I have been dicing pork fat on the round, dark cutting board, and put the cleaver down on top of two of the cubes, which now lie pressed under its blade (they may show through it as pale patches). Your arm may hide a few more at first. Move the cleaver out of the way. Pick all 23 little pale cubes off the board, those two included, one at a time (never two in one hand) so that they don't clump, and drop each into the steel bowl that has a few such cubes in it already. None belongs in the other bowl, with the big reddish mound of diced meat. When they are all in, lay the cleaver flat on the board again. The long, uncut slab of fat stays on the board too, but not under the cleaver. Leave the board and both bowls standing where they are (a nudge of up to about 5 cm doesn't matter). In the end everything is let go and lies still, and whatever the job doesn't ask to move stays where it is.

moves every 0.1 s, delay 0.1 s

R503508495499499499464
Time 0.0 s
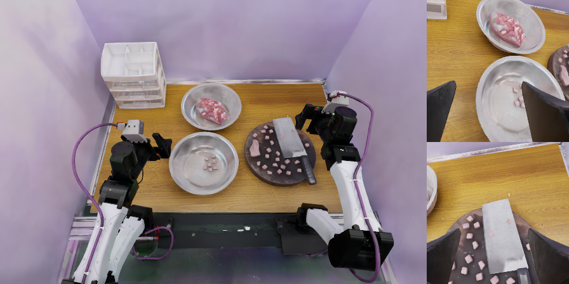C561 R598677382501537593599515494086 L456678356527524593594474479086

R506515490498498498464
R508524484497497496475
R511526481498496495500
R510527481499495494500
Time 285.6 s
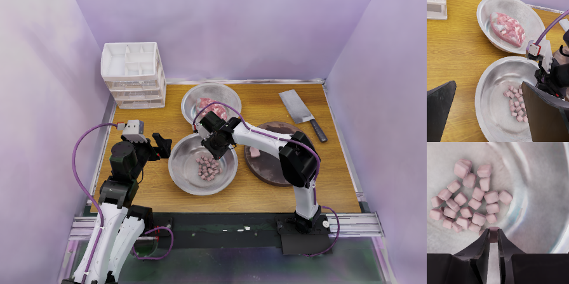C561 R506728365471594517561504579009 L456678356527524593594474479086

R481498521511504506492
R482499520511504505492
R482499519510503505492
R482497519511503506492
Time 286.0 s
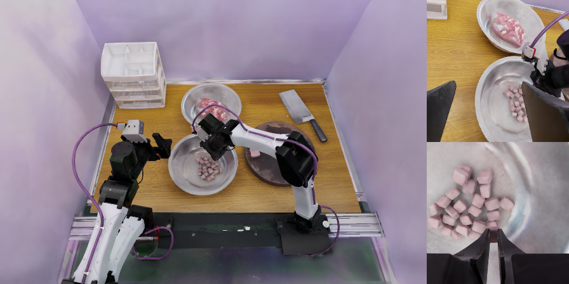C561 R505731365471594518562504579009 L456678356527524593594474479086

R482497519511503506492
R482497519510503506492
R482493519510503506492
R482490520510503506492
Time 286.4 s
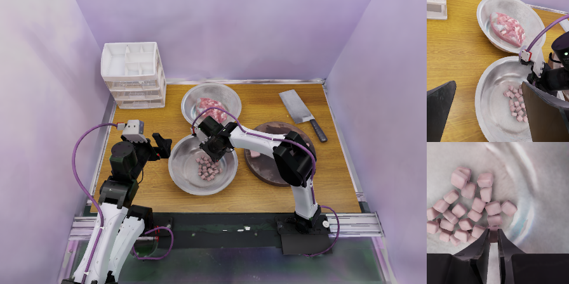C561 R505734365471594518562504579009 L456678356527524593594474479086

R483488519510503506492
R484487519510503505492
R484487519510503505492
R485488519510503505492
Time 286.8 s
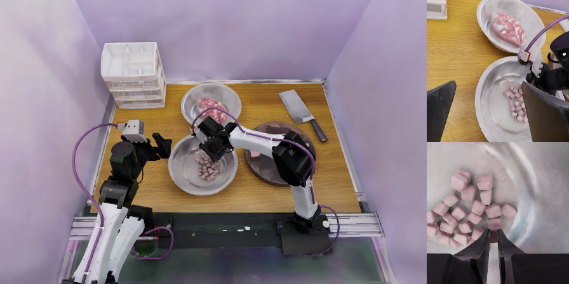C561 R504734366471594519562503579009 L456678356527524593594474479086

R485488518509503505492
R487488515508502505492
R490490512505501504492
R492491508504501503492
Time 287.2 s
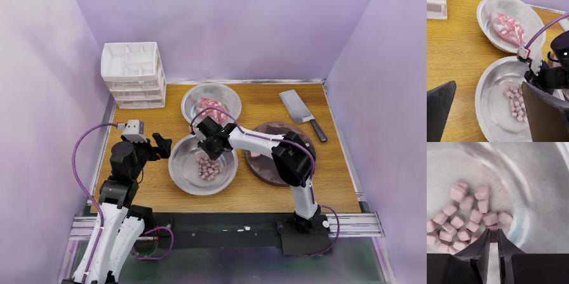C561 R502733368469592525563500577009 L456678356527524593594474479086

R495493505
R498497502
hold
R501500498
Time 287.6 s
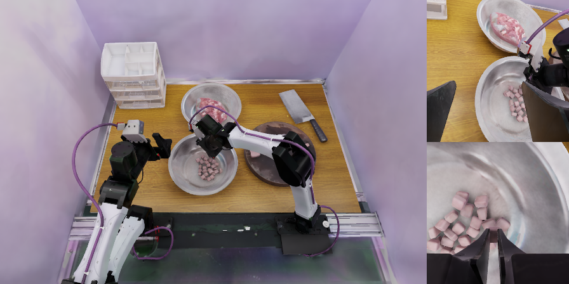C561 R500731370467590528564499577009 L456678356527524593594474479086

R501499498
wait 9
R501500499499499500526
R501500499499499500526
R500499499499499500523
hold
hold
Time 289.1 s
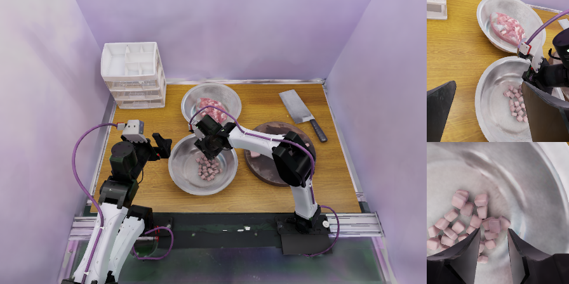C561 R501731370468591528564499577034 L456678356527524593594474479086

hold
R499499501
R503487502500502501500
R508476502500504500500
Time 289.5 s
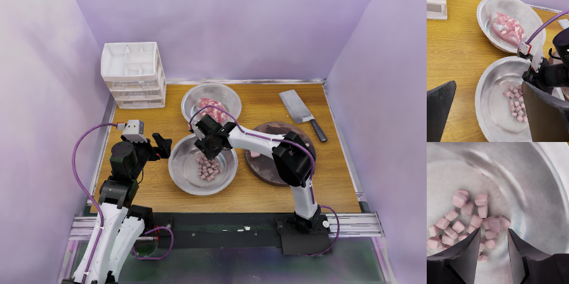C561 R501731370468591528564499577034 L456678356527524593594474479086

R518463503500506500500
R527453504501507501500
R537453505501509501500
R544458508500510500500
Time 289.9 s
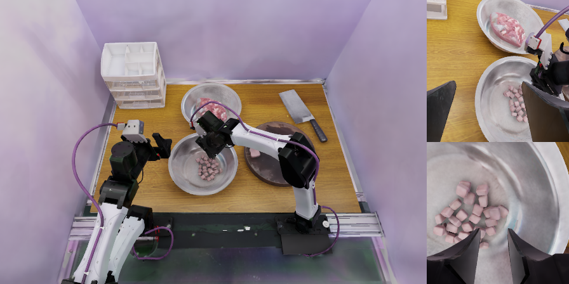C561 R504723369468591528565500576034 L456678356527524593594474479086

R548471508499510499500
R550482505498509498500
R551490503498508497500
R554495500497508497500
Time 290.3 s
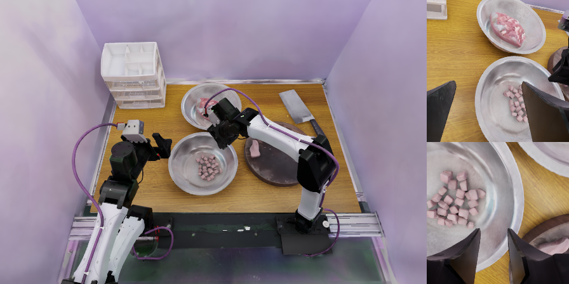C561 R516711374469589533572500569034 L456678356527524593594474479086

R554499498497507497500
R554501499496506497500
R554503499497505497500
R553505499497505497500
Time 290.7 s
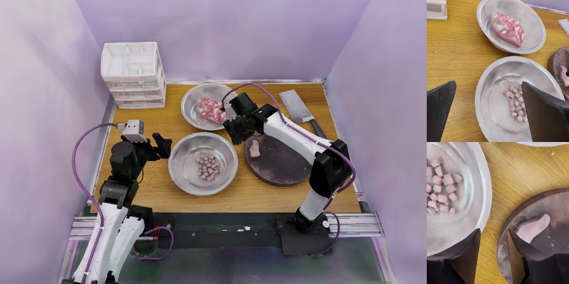C561 R531707376473590535578500562034 L456678356527524593594474479086

R553508498497505497500
R552508498497504497500
R551509498497504498500
R551510498497504498500
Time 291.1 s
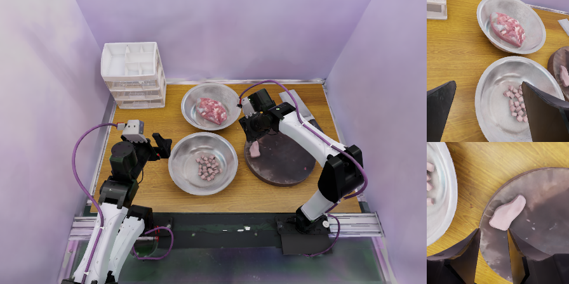C561 R546706378476590536583500556034 L456678356527524593594474479086

R550512497497504498500
R550513497497504498500
R549515497496504498500
R548515497496503498500
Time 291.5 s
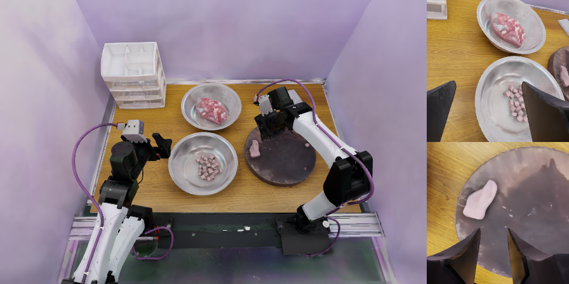C561 R561707380479590538587500549034 L456678356527524593594474479086

R547517497496503499500
R547518495496503499500
R546518495497503499500
R545518496498503499500
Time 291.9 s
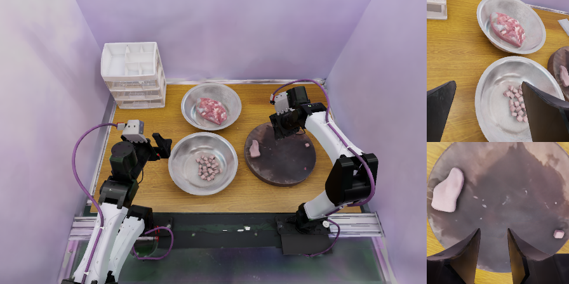C561 R574709381482591537590500543034 L456678356527524593594474479086

R544519497498503499500
R544519499499503500500
R543521502499503500500
R542525503499503500500
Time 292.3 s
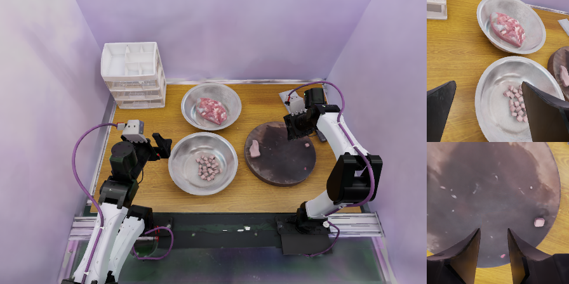C561 R589711381486592537593499537034 L456678356527524593594474479086

R541531502498502500500
R538535501497501501500
R527531500497500501500
R520530500
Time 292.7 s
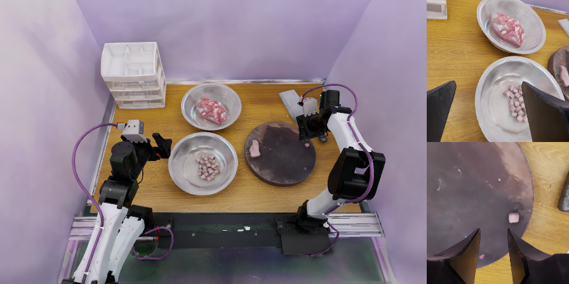C561 R604716383489592538595499530034 L456678356527524593594474479086

R515530499498497501500
R514531498498497501500
R515531497498498501500
R509530497
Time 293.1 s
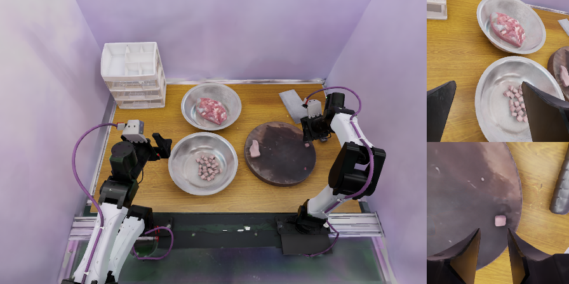C561 R609720384489592538595499531034 L456678356527524593594474479086

R504527497
R501526496
R500526495
R500526495498499502500
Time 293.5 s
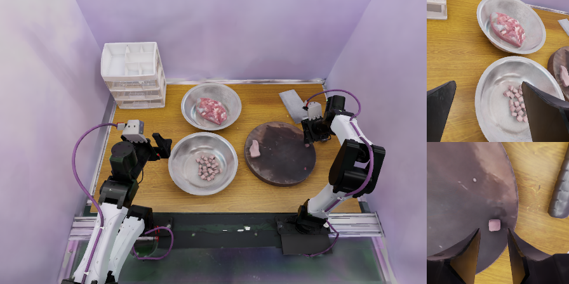C561 R611724384489592538595498532034 L456678356527524593594474479086

R500526495498499502500
R500524495497499502500
R500521494497500502500
R501518494497500502500
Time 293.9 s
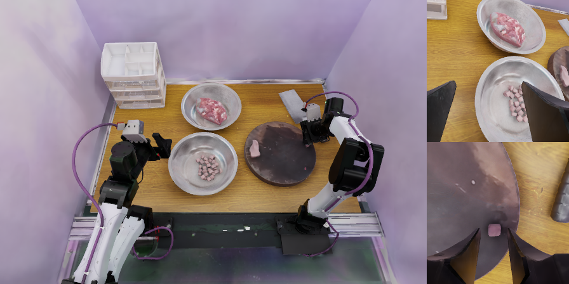C561 R611727385489592539595498532034 L456678356527524593594474479086

R500516493
R500516493497500502500
R500516492497500502500
R500515493
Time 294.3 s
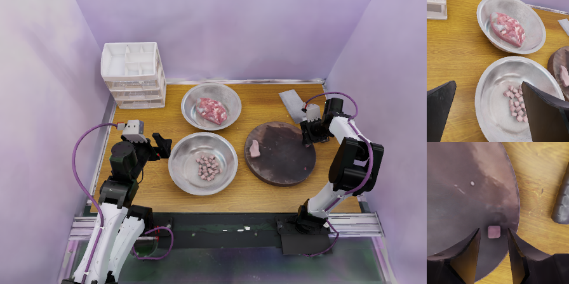C561 R611728385488592538595499532034 L456678356527524593594474479086

R500509495
R500503499
hold
hold
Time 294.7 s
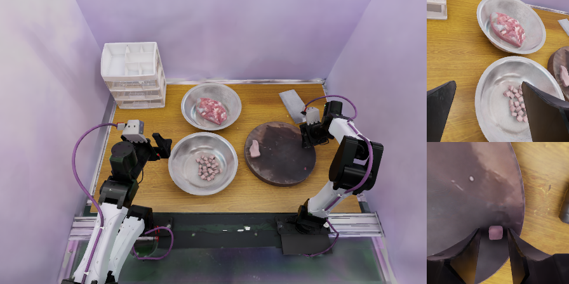C561 R611731383487592536595501532034 L456678356527524593594474479086

R500501500501499500466
R500501500501499500466
R500501500500499500479
R499501498499500500492
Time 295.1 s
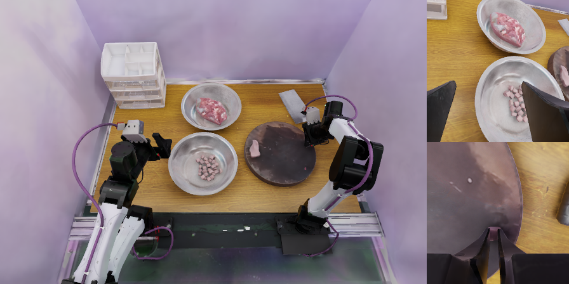C561 R611731384487592537595500532009 L456678356527524593594474479086

R499501498499500500492
R499501498499500500492
R496493498
R493484497499499500492
R482473495
R472461493
R463455495501499500492
R461452499504500499492
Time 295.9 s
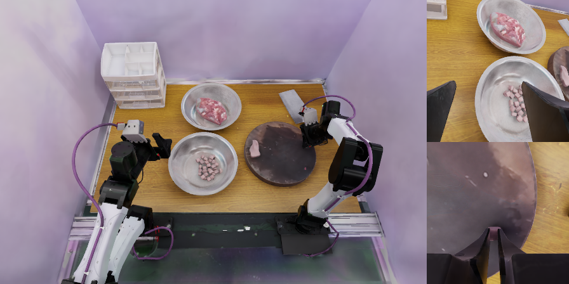C561 R606729381485593534594503535009 L456678356527524593594474479086

R463457499504502498492
R463463496503504498492
R462467496502504498492
R462469497503505498492
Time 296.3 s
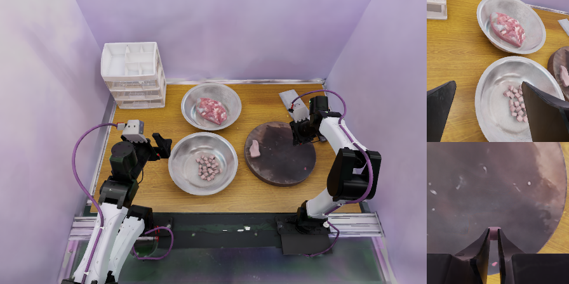C561 R594721379483592534592503539009 L456678356527524593594474479086

R462470498504505498492
R462470499505506498492
R461471500505506499492
R461471500505506499492
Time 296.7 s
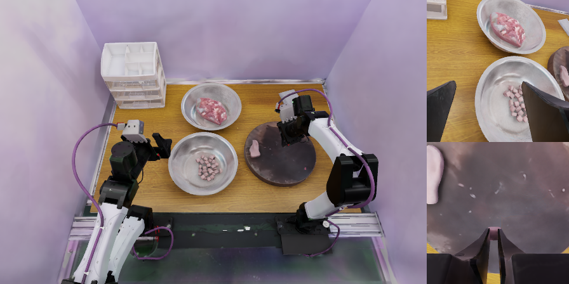C561 R579718376483593532591503541009 L456678356527524593594474479086

R460473501506506499492
R460474500506506499492
R460476500506506499492
R460477501506506499492
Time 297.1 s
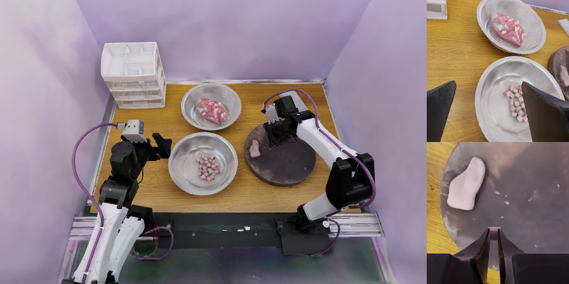C561 R565715373482593532591503542009 L456678356527524593594474479086

R459479502506506499492
R459482502505506499492
R459487502504507499492
R459489502504507499492
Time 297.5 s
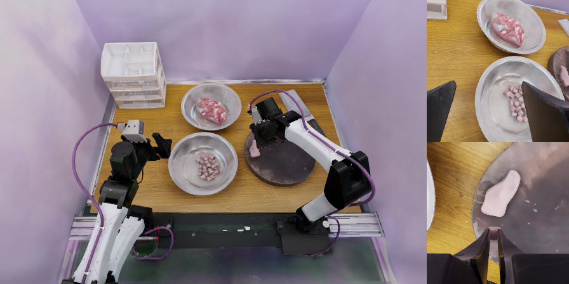C561 R551713371482592534590502544009 L456678356527524593594474479086

R459489502505507500492
R457489502505506500492
R457489503506506500492
R456490504506506500492
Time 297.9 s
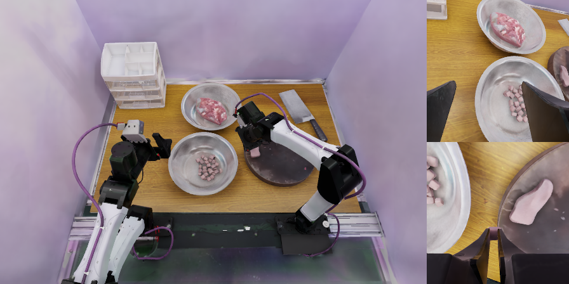C561 R538714368483593533590501544009 L456678356527524593594474479086

R456492504506506500492
R456493504506506501492
R456494504506506501492
R455495503507506501492
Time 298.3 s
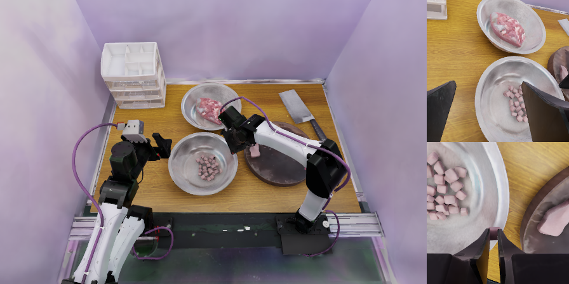C561 R525717366483593533589500545009 L456678356527524593594474479086

R455497504507505502492
R455499504507505502492
R455501505507505502492
R453502507508505503492
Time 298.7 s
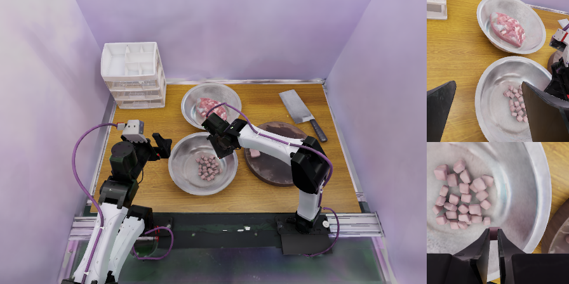C561 R514720363484593532589499546009 L456678356527524593594474479086

R465497508508505504492
R468497508508505504492
R472496510508505504492
R470497511509505504492
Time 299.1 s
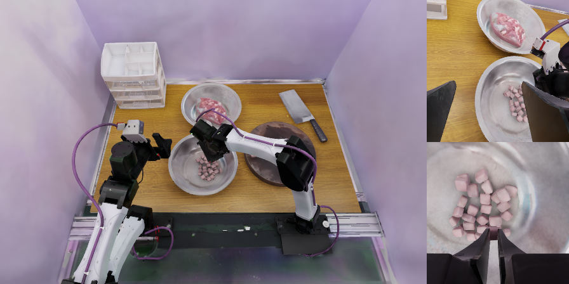C561 R504726362485594532589499546009 L456678356527524593594474479086

R474496510508504504492
R477495509508504503492
R479492511508504504492
R479492512508504504492
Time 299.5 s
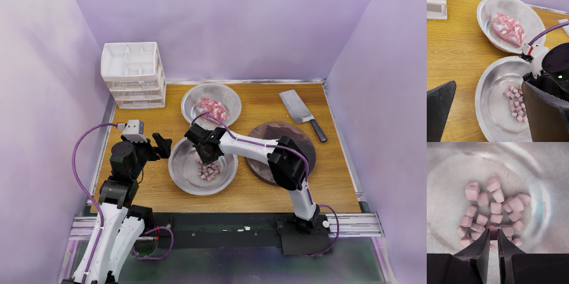C561 R500730361485593532589498546009 L456678356527524593594474479086

R480493510508504504492
R481493510507504504492
R481492510508504504492
R481491510508503504492
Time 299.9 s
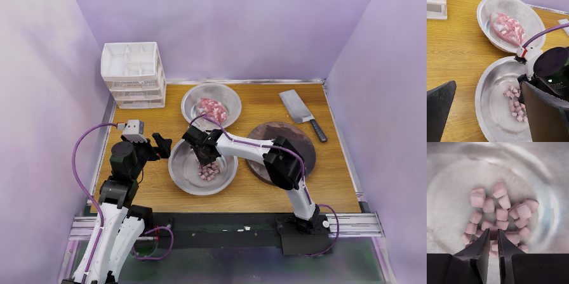C561 R497733361485593533589498546009 L456678356527524593594474479086

R481490510508503504492
R483488510507503504492
R485486510507504504492
R487485511507504504492
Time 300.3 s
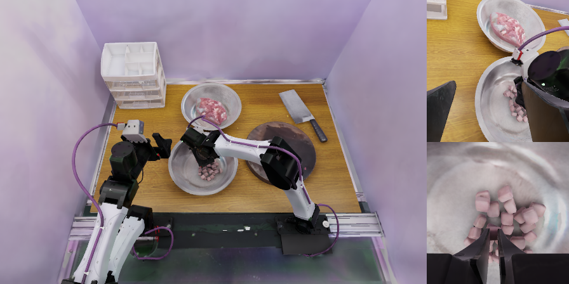C561 R496735361485593533589498546009 L456678356527524593594474479086

R487484511507504504492
R487484511507504504492
R488484510507504504492
R489486509506503503492
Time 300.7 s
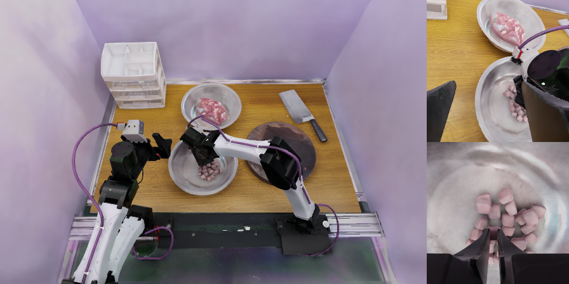C561 R495734361484593534589499545009 L456678356527524593594474479086

R494492505505502501492
R498496503
hold
hold
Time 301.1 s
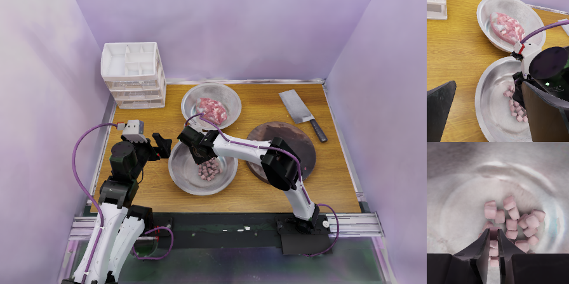C561 R492731363483590540590498543009 L456678356527524593594474479086

hold
hold
hold
R501501499499500500520
R501501499499500500520
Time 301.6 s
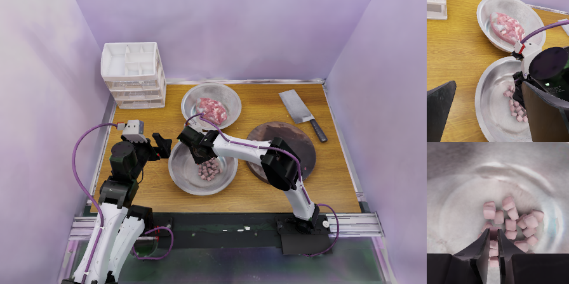C561 R492731364483590540590498543010 L456678356527524593594474479086

R501501499499500500518
hold
hold
hold
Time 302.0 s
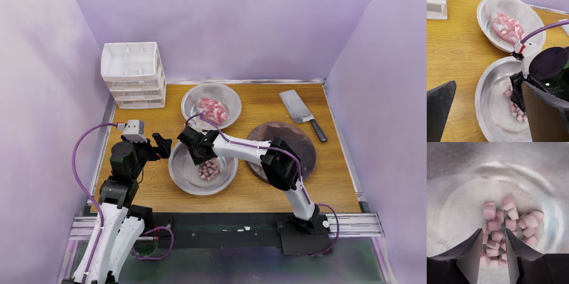C561 R492731364483590540590498543028 L456678356527524593594474479086

hold
R505489501499499500522
R510478503499499500522
R520467506499499500516
R528456510
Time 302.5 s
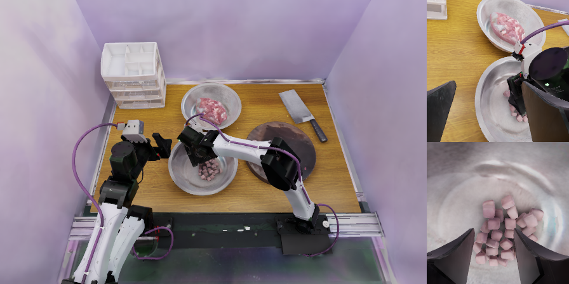C561 R493731363484591539590497543050 L456678356527524593594474479086

R535449515
R539449517502498503500
R541458514502498502500
R544470511502497500500
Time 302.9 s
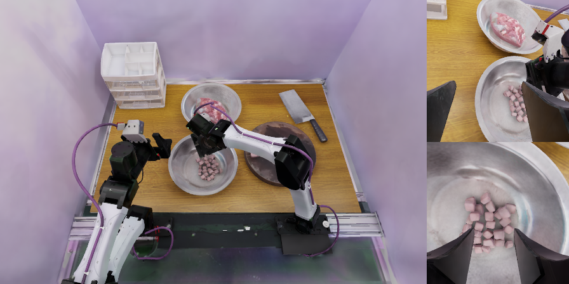C561 R501719369482589541592500540050 L456678356527524593594474479086

R547481508502497499500
R547485508503497499500
R546484511505498501500
R541481515508498503500
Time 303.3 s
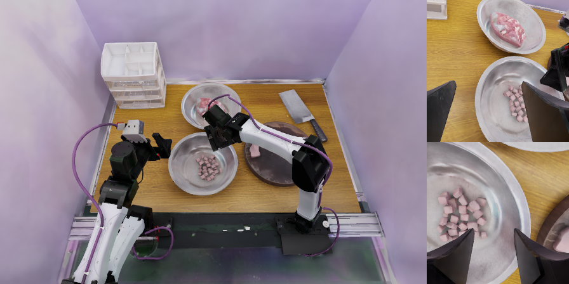C561 R515714373484589543592498539050 L456678356527524593594474479086

R539481517509498504500
R538483518510498504500
R538486518510498504500
R538488518510498504500
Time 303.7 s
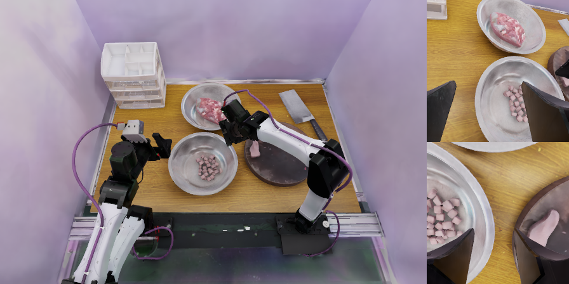C561 R527710377483586548593498536050 L456678356527524593594474479086

R538488519510497504500
R537488519510497504500
R537489519510497504500
R537490519510497504500
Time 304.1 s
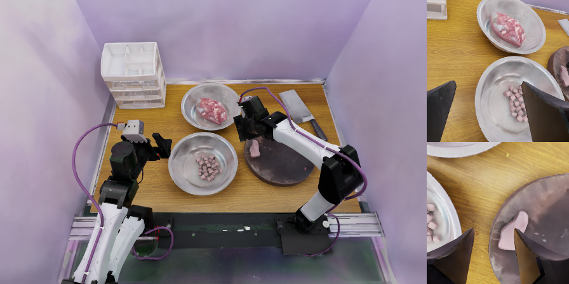C561 R542708383483582555594498533050 L456678356527524593594474479086

R536492518511496504500
R536492519511496504500
R535493518511496504500
R534492519512496504500
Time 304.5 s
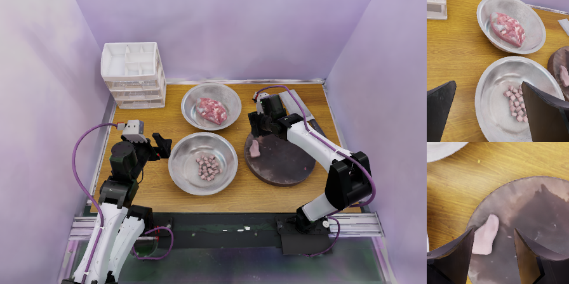C561 R556708388483578560595498530050 L456678356527524593594474479086

R534493519512496504500
R534494519512496504500
R534494520512496504500
R534495520513496503500
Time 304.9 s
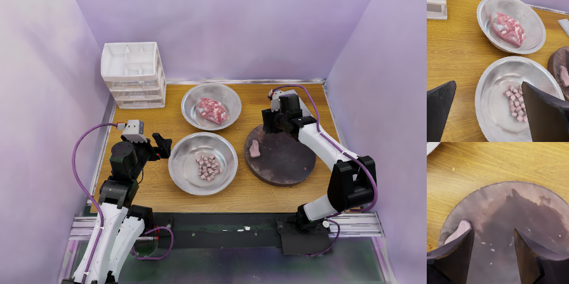C561 R569709394482573566596499527050 L456678356527524593594474479086

R533495519513495503500
R533496519513495503500
R533497520513495503500
R533499520513495503500
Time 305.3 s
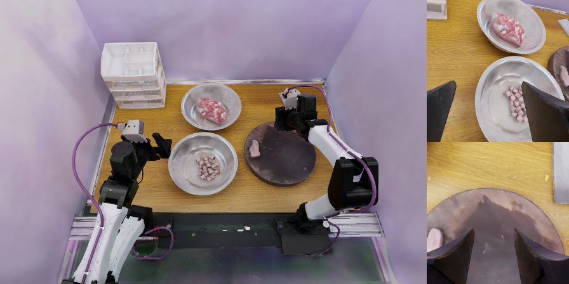C561 R582709399482567572597500524050 L456678356527524593594474479086

R532504520512495502500
R532508519511495502500
R532510519511495502500
R532509519511495502500
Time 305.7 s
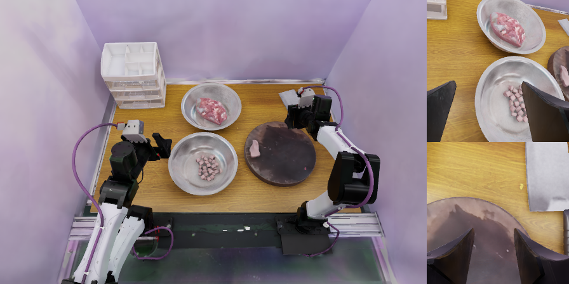C561 R594711404482561577597501522050 L456678356527524593594474479086

R532509519512495502500
R531508519512495502500
R531509519512496502500
R531509519512496502500
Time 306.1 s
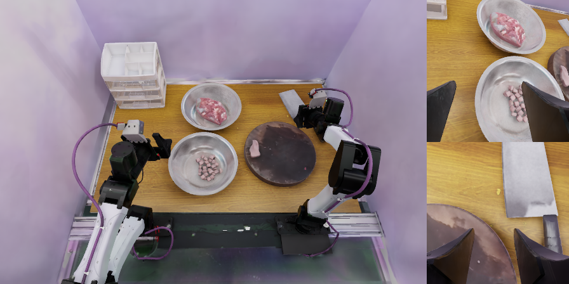C561 R607715409482555582598503520050 L456678356527524593594474479086

R531509519513496501500
R532507520514496501500
R521498517513495499500
R519495518513495499500
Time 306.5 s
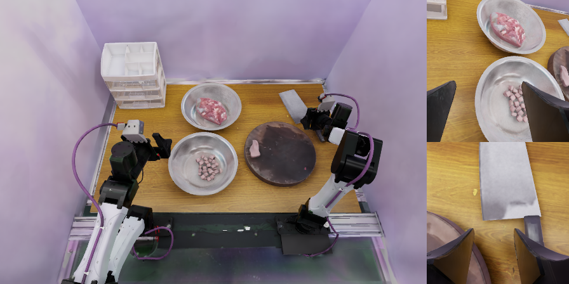C561 R617723413482550584598506518050 L456678356527524593594474479086

R517491519513495498500
R519492520513495498500
R516493515510496498500
R513492513509496497500
